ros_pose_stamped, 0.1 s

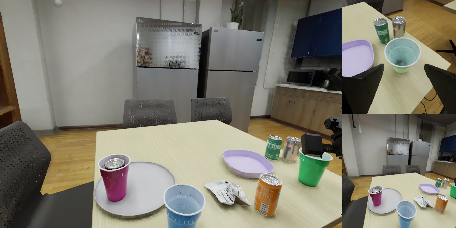R 251 -224 146, 58 -51 -64, -66 -75 0, 73. Camera 19 425 393, 88 -39 -26, -40 -92 3
pose: {position: {x: 0.2514, y: -0.2242, z: 0.1461}, orientation: {x: 0.846, y: -0.322, z: 0.398, w: 0.151}}
gripper: {position: 0.0731}

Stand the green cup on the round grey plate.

pose: {position: {x: 0.2545, y: -0.2267, z: 0.1321}, orientation: {x: 0.846, y: -0.322, z: 0.398, w: 0.151}}
gripper: {position: 0.0855}
